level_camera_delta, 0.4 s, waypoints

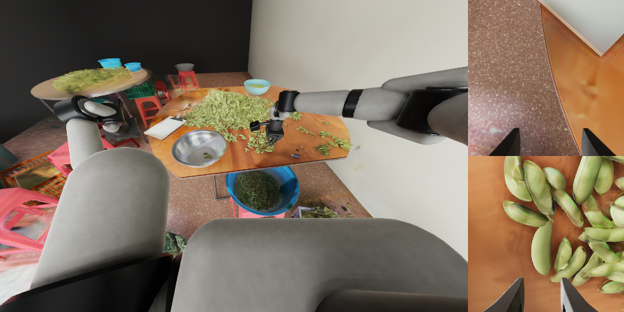R 179 412 489, 0 100 2, 7 -2 100, 22. L -429 340 457, -21 77 60, 94 -1 34, 37. Base. Camera 468, 0 72 70, 100 0 0

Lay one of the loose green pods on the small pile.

R489538496499501501501 L500500500500500500501 B500500500
